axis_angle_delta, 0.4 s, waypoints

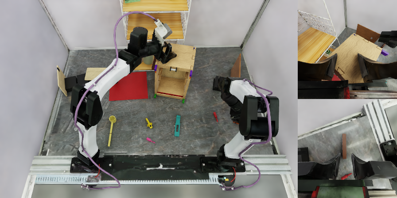R 208 -421 69, -26 -71 -65, -94 33 2, 39. L 456 -68 288, 48 -85 -21, -88 -48 -3, 69. Camera -189 12 955, 50 2 -87, 0 -100 -3

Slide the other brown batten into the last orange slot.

right position: 0.3 -0.7 -2.8; rotation: 0.14 -0.97 0.17 0.8; gripper: 4.0
left position: -0.2 0.0 -1.5; rotation: 0.48 0.82 -0.31 2.7; gripper: 7.0
